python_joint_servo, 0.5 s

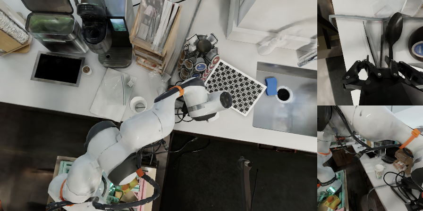R joints -26 40 -26 -89 31 112 38, 478 -440 30, 4 27 -96, 98 -21 -2, 63. Camera 276 -288 1127, 17 2 -99, 13 -99 0
arm.servo_j([-0.461, 0.690, -0.450, -1.559, 0.545, 1.957, 0.671])
arm.gripper.move(0.063)

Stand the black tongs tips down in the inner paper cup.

arm.servo_j([-0.439, 0.669, -0.443, -1.634, 0.556, 2.031, 0.656])
